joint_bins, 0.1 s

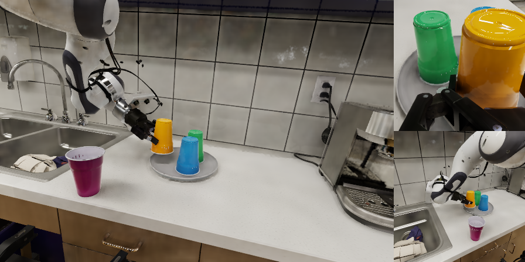R joints 8 61 14 -71 -63 82 -43, 643 -25 218, -17 -89 -43, -98 17 4, 76. Camera -15 -265 476, 94 16 -29, 20 -98 9

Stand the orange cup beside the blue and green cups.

127 130 127 128 128 130 128 223
